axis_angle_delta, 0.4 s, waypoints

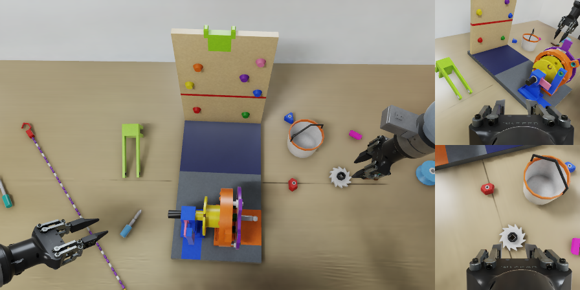R 500 -341 79, 8 26 -96, 95 -31 0, 39. L 333 247 169, 48 -68 -56, -72 -67 20, 36. Camera 152 1 913, 45 0 -90, 0 -100 0

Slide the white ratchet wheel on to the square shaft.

right position: 0.6 1.5 -5.6; gripper: 3.9
left position: 0.0 0.0 0.0; rotation: -0.48 0.86 0.16 0.2; gripper: 3.6
